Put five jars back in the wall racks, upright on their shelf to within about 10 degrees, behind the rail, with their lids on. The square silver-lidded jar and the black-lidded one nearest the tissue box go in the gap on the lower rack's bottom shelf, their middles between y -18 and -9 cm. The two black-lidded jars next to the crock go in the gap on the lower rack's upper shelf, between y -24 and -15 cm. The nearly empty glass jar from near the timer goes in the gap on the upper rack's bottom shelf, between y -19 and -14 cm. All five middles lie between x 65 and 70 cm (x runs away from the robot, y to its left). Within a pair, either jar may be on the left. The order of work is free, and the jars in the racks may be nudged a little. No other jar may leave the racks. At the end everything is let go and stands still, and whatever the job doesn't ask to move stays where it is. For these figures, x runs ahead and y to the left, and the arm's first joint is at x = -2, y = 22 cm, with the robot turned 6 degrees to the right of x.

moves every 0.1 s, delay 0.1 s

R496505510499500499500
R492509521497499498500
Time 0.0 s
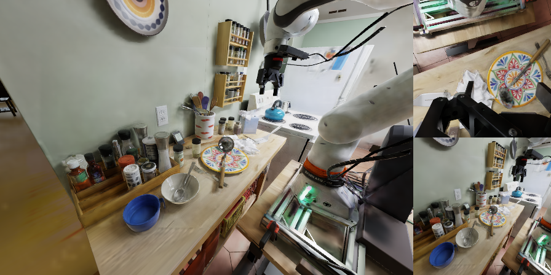C527 R573528413501597476411490456089e638460332

R485519535497499498500
R478527547498498498500
R473534557504496501492
R471537561510495503492
R469538565519493507486
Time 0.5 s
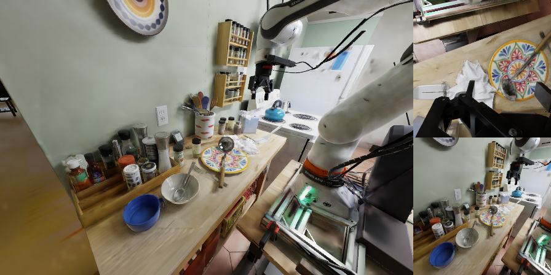C527 R567537425501597477411490455084e631456341

R470537567526493509491
R470539569529493510487
R470540570530494511492
R466543575530494512495
R462546580530494512500
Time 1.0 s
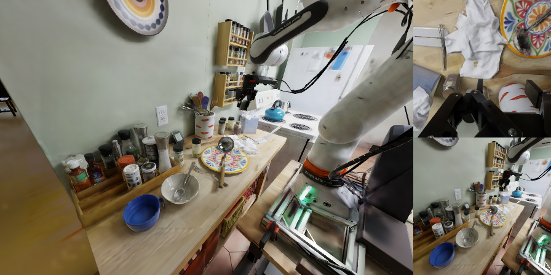C527 R554552453487599510415495448064e623454351

R463545577524495510500
R464544573518496507500
R470537560511497504500
R474530551507498503500
R482523536504499502500
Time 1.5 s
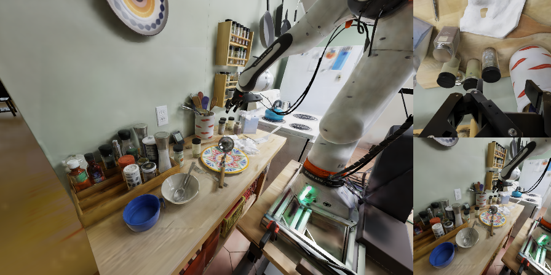C527 R542568477475590535417499444064e609454368

R488520524
R493512514
R495505508
R496499506
R497496505
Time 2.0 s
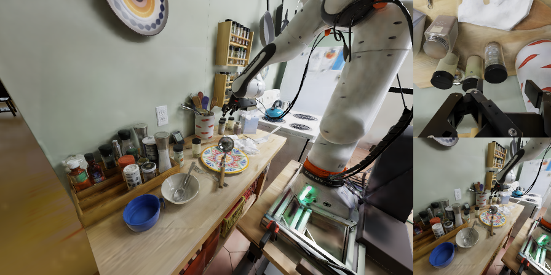C527 R539575484475590537417500444064e602457377

R497496504
R498497504
R498498503
R499499502
hold
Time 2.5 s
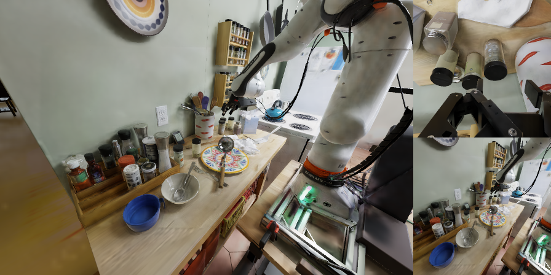C527 R538574485474589537418500443064e601457377

hold
hold
R494513512
R488524523
R486534527
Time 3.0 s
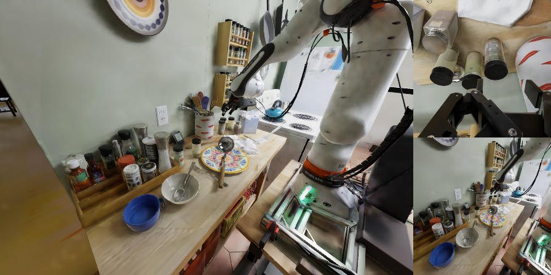C527 R538575486474589537418500443064e600457379

R485540526
R487539520
R490534516
R493526511
R495520506
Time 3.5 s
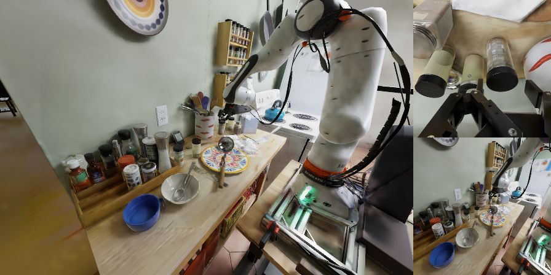C527 R534588492474589538418500443064e591464389

R497512503
R498505502
hold
R499498501
R499498500
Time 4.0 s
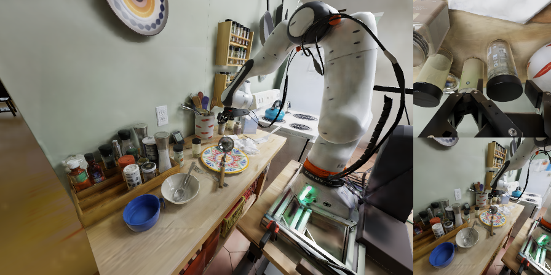C527 R533592494475589538418501443064e588466393

hold
hold
hold
hold
R500499499500500500460
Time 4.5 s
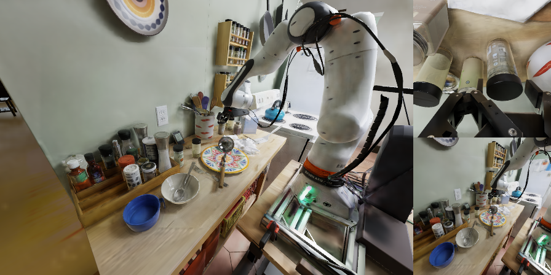C527 R533592494474589537418500443064e589466393

R500499499500500500460
R500499499500500500460
R500499499500500500460
R500499499500500500460
R500499499500500500460
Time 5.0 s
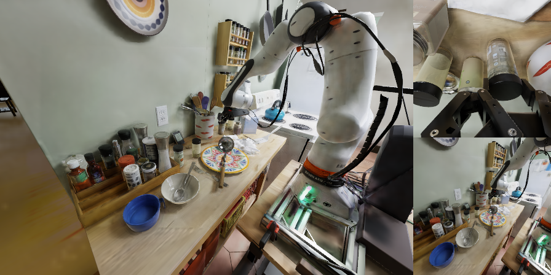C527 R533592494474589538418500443050e589466392

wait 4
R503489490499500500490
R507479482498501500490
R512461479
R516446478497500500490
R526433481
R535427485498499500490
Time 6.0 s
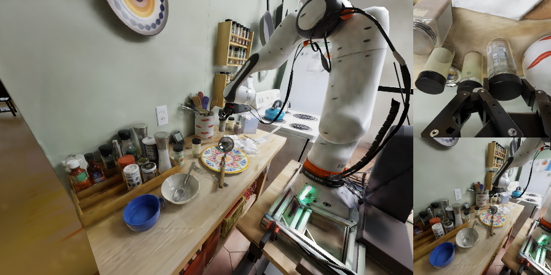C527 R534583492473589538418500442050e593462386

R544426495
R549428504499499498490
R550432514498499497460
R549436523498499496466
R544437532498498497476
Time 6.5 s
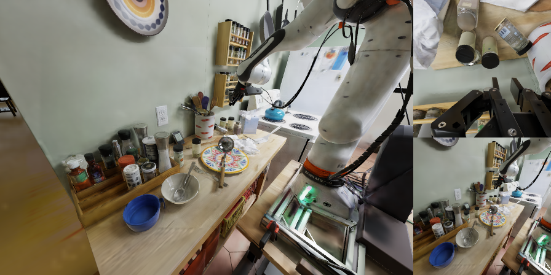C527 R548555495472588538419500441021e608455373

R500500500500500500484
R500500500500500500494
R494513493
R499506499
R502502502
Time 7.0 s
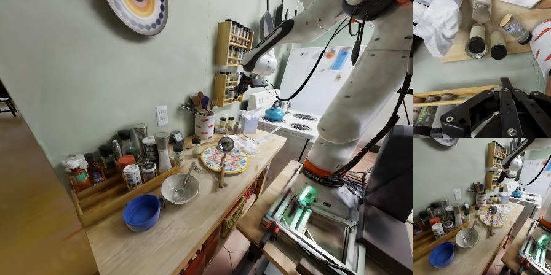C527 R553546497472588538420500440000e611454370

R502502502
R497511508500501500500
R492520513501499500500
R483537514501507500539
R476552515500515500539
R470562515499523499540
R469566515498528498540
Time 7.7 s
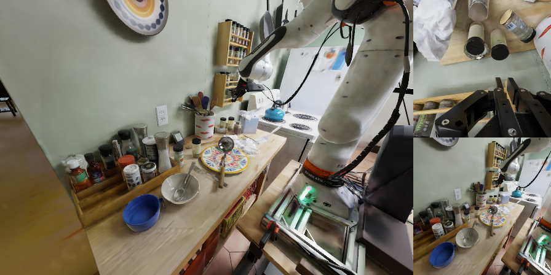C527 R549554500474588541415499447019e607455375

R473560516498523498540
R479551519499517499530
R488539518500510499521
R495531515500505499511
R498519511
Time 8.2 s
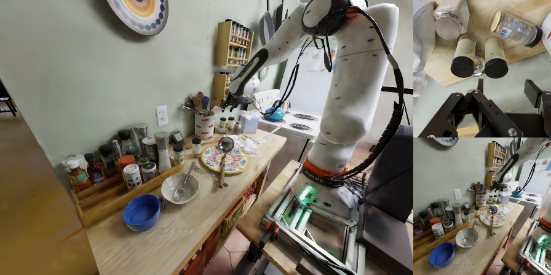C527 R540574502483589542406499466064e596461386

R499511508
R499505507
R500503506
R500503506
R500504505
